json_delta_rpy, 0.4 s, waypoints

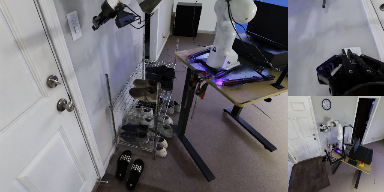R 734 -141 325, 52 -54 -66, 73 68 1, 13. Camera 827 752 570, -29 -73 -62, -93 37 0

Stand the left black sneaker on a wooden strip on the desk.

{"arm": {"position": {"x": -82.9, "y": -29.0, "z": -35.1}, "rotation": {"roll": 6.3, "pitch": 7.2, "yaw": 1.9}, "grip": 0.07}}
